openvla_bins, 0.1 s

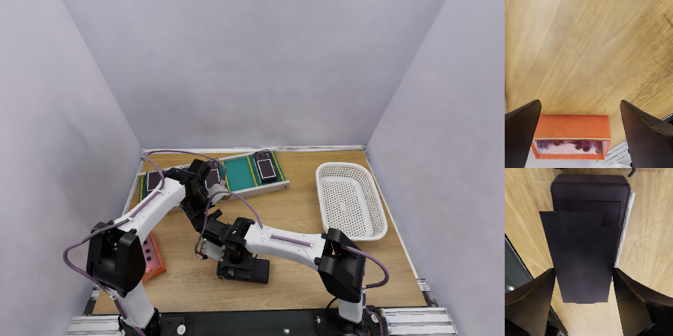R -26 324 774, -13 63 76, 9 -76 65, 62. L -197 186 840, 14 55 82, 56 64 -53, 86. Camera 887, -1 -62 -78

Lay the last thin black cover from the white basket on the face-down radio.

128 128 128 128 128 128 146 128 128 128 128 128 128 255
